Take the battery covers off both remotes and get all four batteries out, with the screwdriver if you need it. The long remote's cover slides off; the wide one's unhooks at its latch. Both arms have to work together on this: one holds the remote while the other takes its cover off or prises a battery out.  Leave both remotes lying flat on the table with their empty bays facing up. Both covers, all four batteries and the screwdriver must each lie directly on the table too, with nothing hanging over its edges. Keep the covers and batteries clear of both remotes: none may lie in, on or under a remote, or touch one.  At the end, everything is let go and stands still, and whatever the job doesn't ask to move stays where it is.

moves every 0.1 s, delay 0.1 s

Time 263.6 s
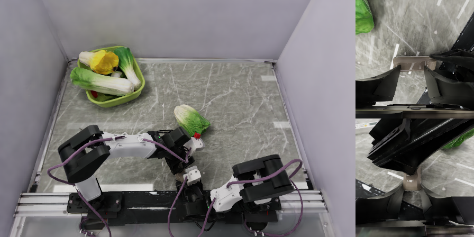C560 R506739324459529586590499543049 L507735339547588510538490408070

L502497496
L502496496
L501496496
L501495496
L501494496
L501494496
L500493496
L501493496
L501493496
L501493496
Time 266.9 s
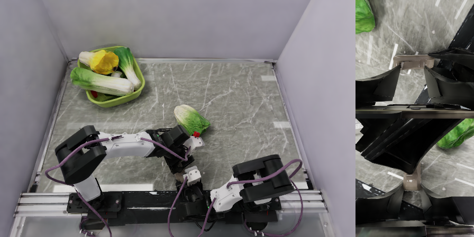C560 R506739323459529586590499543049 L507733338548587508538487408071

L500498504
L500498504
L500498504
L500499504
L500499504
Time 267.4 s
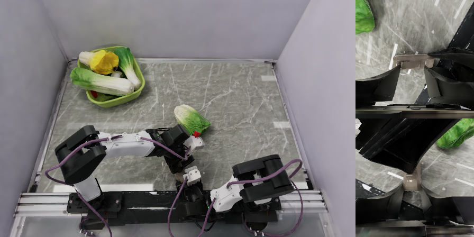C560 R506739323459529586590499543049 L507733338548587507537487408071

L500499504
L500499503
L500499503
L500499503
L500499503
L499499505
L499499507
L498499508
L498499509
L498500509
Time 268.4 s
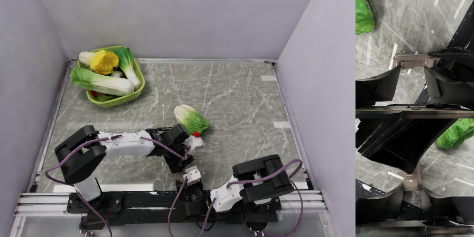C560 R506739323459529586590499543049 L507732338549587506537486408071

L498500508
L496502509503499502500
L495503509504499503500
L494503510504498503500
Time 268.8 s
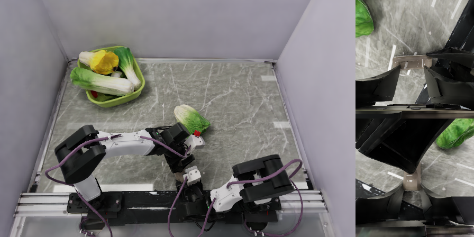C560 R506739323459529586590499543049 L508731338551586504534484408071

L493504510504498503500
L493505509503498503500
L494505508503498503500
L495504505502498503500
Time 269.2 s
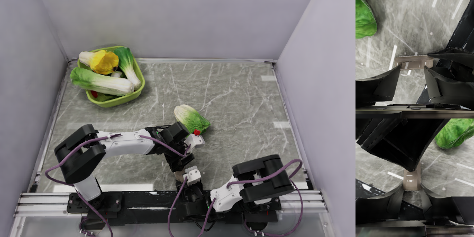C560 R506739323459529586590499543049 L507731339550586505535485407071

L496504502501499502500
L497504500
L498503499
L498503498
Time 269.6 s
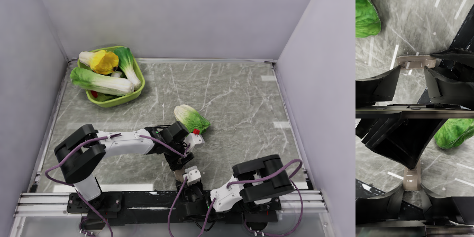C560 R506739323459529586590499543049 L507731341549587508536488408071

L499503498
L498503498
L499503498
L499503498
L499503498
L499502498
L499501499
L499501499
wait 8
L501495500
L502490500
L501482501499492501500
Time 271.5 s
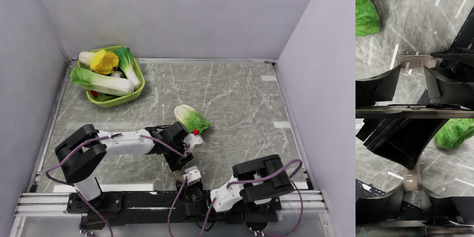C560 R506739323459529586590499543049 L506732340548587507536487408071

L501474503498484502500
L503471506498476502500
L504472509498472502500
L502478508498470503500
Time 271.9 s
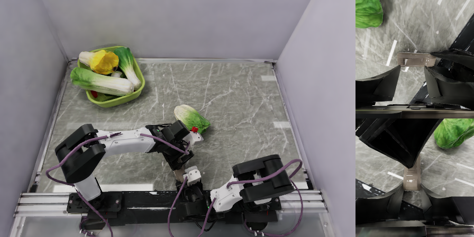C560 R506739323459529586590499543049 L505730340544590509548485413071

L500483507498469503500
L501486506498468504500
L501489506498468504500
L502490506498468504500
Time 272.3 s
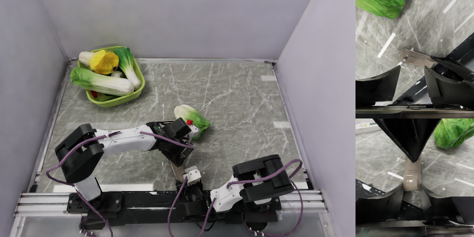C560 R506739323459529586590499543049 L504727341537592516570484430071

L502493506498468505500
L501494505498468505500
L501493505498468505500
L500493505498468505500
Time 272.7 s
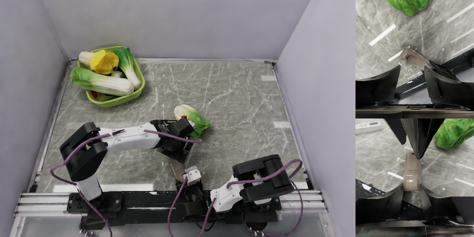C560 R506739323459529586590499543049 L504727342525594521589486456071

L499493506498468505500
L499493505498468506500
L498494505498468506500
L497493506498468506500
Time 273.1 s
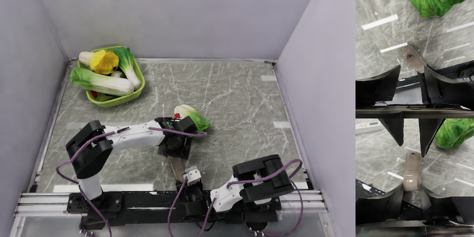C560 R506739323459529586590499543049 L504727343515596522598489483071

L496494506499468506500
L496494505499468507500
L495494506499468507500
L495495506499469507470
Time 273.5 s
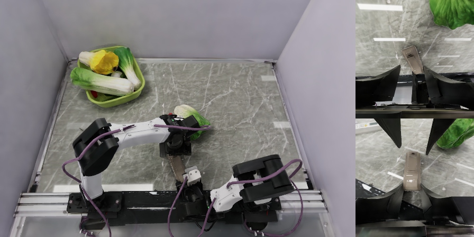C560 R506739323459529586590499543049 L505728343505598520599493511071

L494497506499471507470
L493500506500478506478
L494502506501485505500
L494502506502491504500
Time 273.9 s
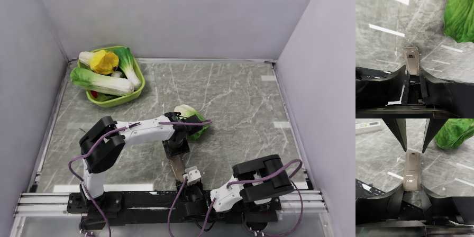C560 R506739323459529586590499543049 L505729343498599517595497530041

L496503506503494504500
L496505506503495504500
L496506505503496504500
L496504505503497503500
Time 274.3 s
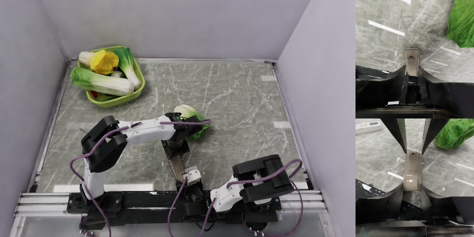C560 R506739323459529586590499543049 L504731343496599516594498535041

L496501505504498503500
L495500505504498503500
L494500504503498504500
L493500504503498504500
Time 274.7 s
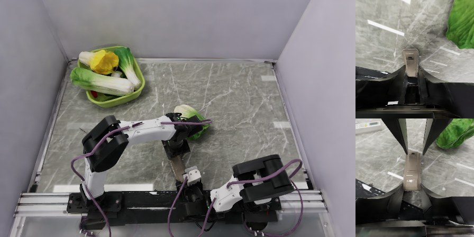C560 R506739323459529586590499543049 L505731344497599516594497535041

L494500503503498504500
L495500502502499503500
L495500500
L497500499
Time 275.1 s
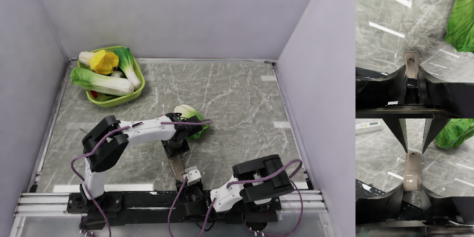C560 R506739324459529586590499543049 L504731345495598519593498537041

L498500498
L499500498
hold
hold
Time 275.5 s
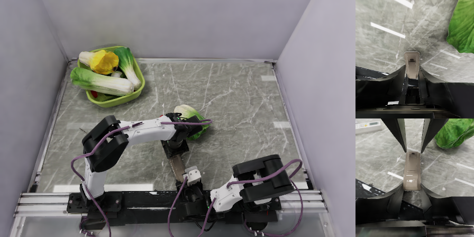C560 R506739324459529586590499543049 L503731345493598519593499537041

hold
L501504498
L501507497
L502510497
L504510498
L506510500
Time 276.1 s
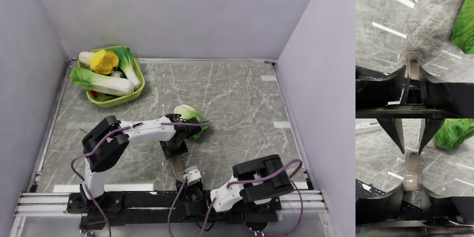C560 R506739324459529586590499543049 L502732344491598518593501537041

L506511500501499498500
L507509499
L507506500
L507503500
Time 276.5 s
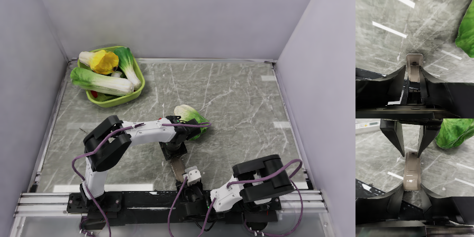C560 R506739324459529586590499543049 L502735344491598518593502538041

L507502500
L506502500
L506502500
L505502500
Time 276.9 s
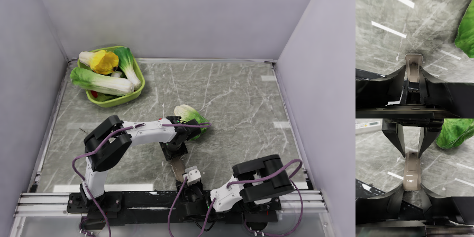C560 R506739324459529586590499543049 L502735344492598518592501538041

L503501500
hold
hold
L500500500500500500472
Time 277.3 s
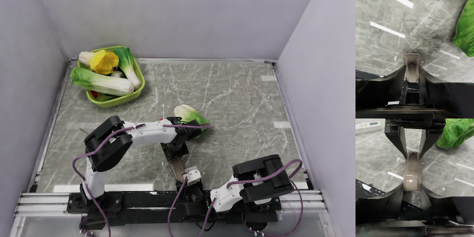C560 R506739324459529586590499543049 L503736344493598519593499538041

L500500500500500500472
L500500500499500500480
L500500499499500500492
L500500499499500500492
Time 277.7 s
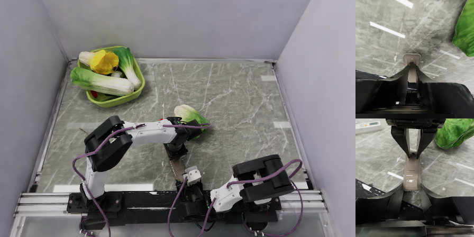C560 R506739324459529586590499543049 L503736344493598519593499538022

L500500499499500500492
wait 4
L499498500
L499496501
L499495501
L499493501
L499488502
L498484504
L491479505
L484476506
L478473507500499499490
L473469507
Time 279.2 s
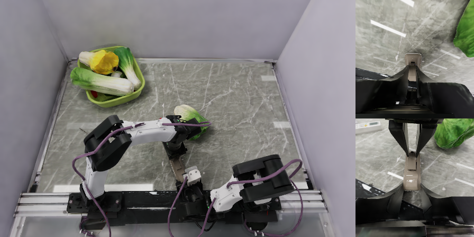C560 R506739324459529586590499543049 L501734345491598517592501539022

L470479505
L467492503502501499490
L465504502
L470508505502500498490
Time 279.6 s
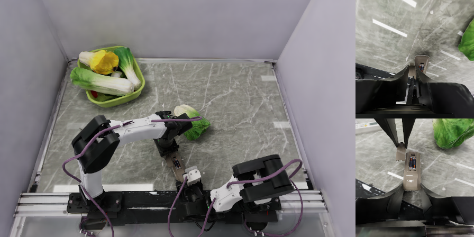C560 R506739324459529586590499543049 L493731345490598516591503541021

L483502508504501496490
L490500510505501495490
L495499511506502494490
L494502510505502495490
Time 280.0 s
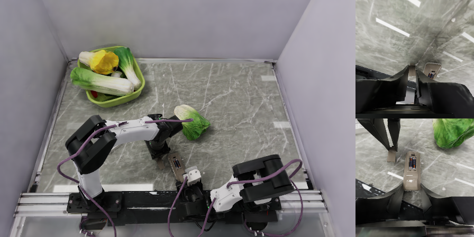C560 R506739324459529586590499543049 L485736344488598514590505542022

L493501509505501495490
L496499510505501495490
L497497509505501495490
L499495509505501495490
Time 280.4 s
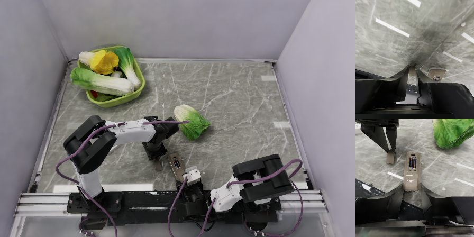C560 R506739324459529586590499543049 L482740344488598514590505543022

L500495509505502496490
L502497508504502496490
L502497508504502496490
L501497508504501497490
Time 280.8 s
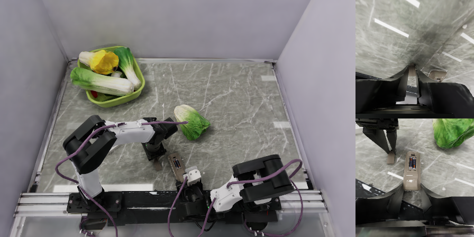C560 R506739324459529586590499543049 L482741345490598515590503542022

L500496507503501497490
L500496506503501497490
L500496506503501498490
L499496506503501498490
L499496506503501498490
L499496506503501498490
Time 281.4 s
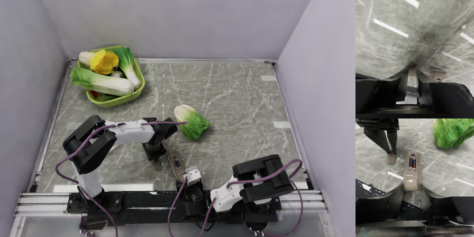C560 R506739324459529586590499543049 L482741345491598516591502542022

L500496505503501498490
L500496504
L501496502
L500496502
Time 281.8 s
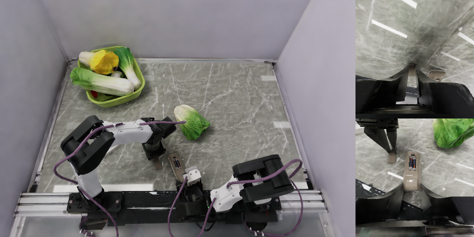C560 R506739324459529586590499543049 L482741346493598517591499541022

L500498501
hold
hold
hold
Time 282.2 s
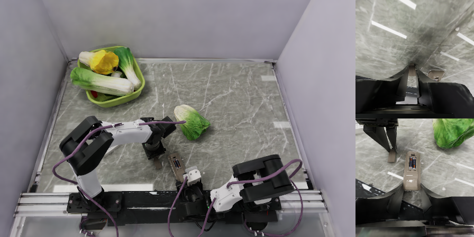C560 R506739324459529586590499543049 L482740346493598518591499541022

L501499500500500500514
L501499500500500500513
L501499500500500500511
hold
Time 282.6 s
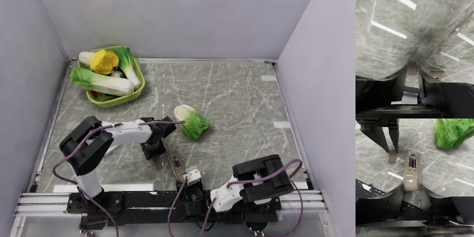C560 R506739324459529586590499543049 L482740346493598518591499541033

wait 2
L501497500
L501495500
L501493501
L501491501
L502489501
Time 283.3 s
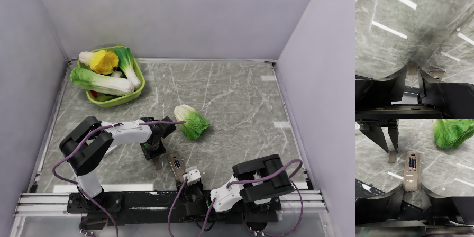C560 R506739324459529586590499543049 L481740346492598518591500541034

L502488502
L500485502501499500500
L498483503
L496480503502498502500
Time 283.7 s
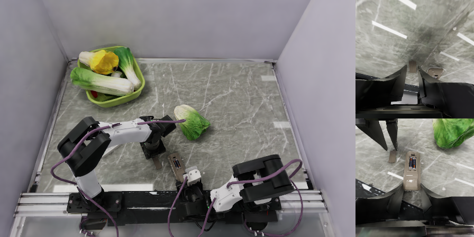C560 R506739324459529586590499543049 L481737346492598518591499541034

L495479503502498502500
L493479504502497503500
L492480503502497503500
L479485508505494506500
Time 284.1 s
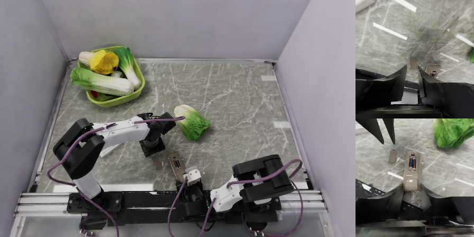C560 R506739324459529586590499543049 L481732347491597521591500541034

L466490513509490509500
L464494513510489510500
L457499513512488513505
L452504511512487515505
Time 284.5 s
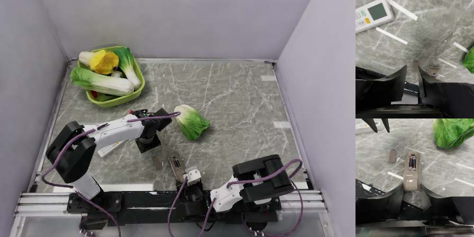C560 R506739324459529586590499543049 L474728351485595528588500547034

L456505510510488514500
L454503513512487514500
L454501515514487514500
L459502513513488512500
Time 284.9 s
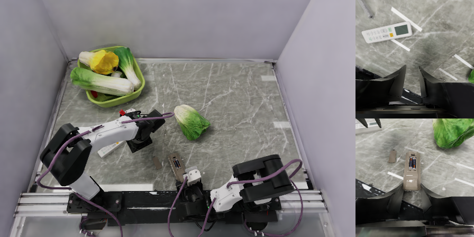C560 R506739324459529586590499543049 L463728354470589535583506555038

L457501515514488513500
L456500518516488513500
L460501516514489512500
L457500516515488513500
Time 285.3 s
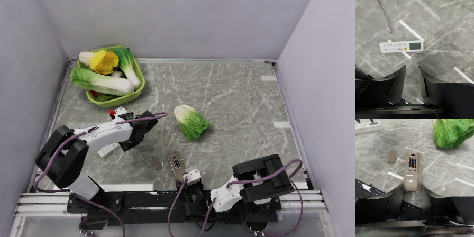C560 R506739324459529586590499543049 L449729358455579541575509565038

L457499518516488513500
L461500516515489512500
L458500516516489513500
L457500517517489514500
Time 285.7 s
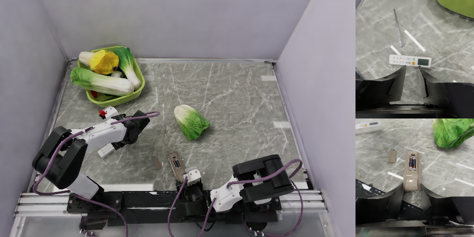C560 R506739324459529586590499543049 L439729361444570544568509573038

L463500515515491512500
L464501515514491512500
L469502515513493512500
L469504513512493512500
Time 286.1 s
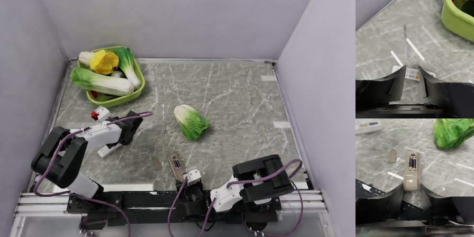C560 R506739324459529586590499543049 L429730365433558546560505580038

L475505509508494510500
L479506508506495510500
L482507507505496509500
L482508504504496509500
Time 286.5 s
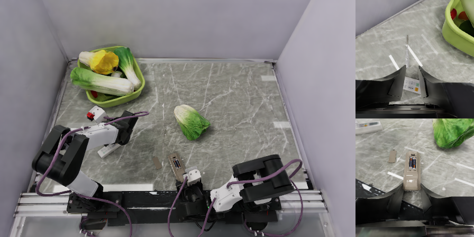C560 R506739324459529586590499543049 L422730369427549548555501584038

L482509502503496508500
L484507502503496507500
L485507501503496507500
L485507501502496507500
